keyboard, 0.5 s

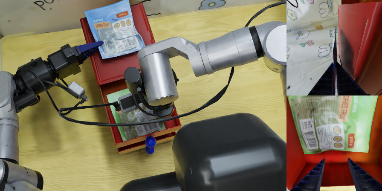R 47 1083 278, 0 100 0, -29 0 96, 55. L -117 1016 426, 89 6 46, -6 100 -1, 6. Camera 1266, 0 96 27, 100 0 0

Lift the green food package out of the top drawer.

R> f7 L> x6
